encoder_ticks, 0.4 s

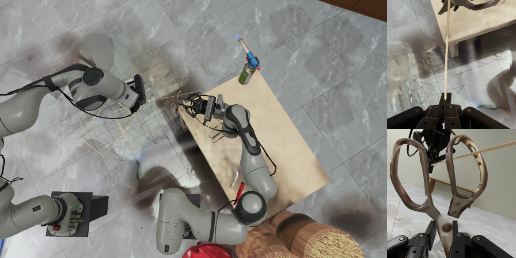R joints -94 75 71 -119 19 121 -137, 553 -324 213, 23 97 0, 92 -22 31, 27. L joints 26 45 -81 -100 43 116 14, 516 -127 284, 3 -24 -97, -98 -20 2, 2. Camera 183 -395 1347, 20 1 -98, 2 -100 0
976,2899,2854,697,2269,3423,494,27,2348,2562,1122,913,2532,3369,2204,2

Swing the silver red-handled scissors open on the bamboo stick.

982,2903,2859,631,2283,3498,471,0,2252,2580,1167,998,2542,3341,2192,0
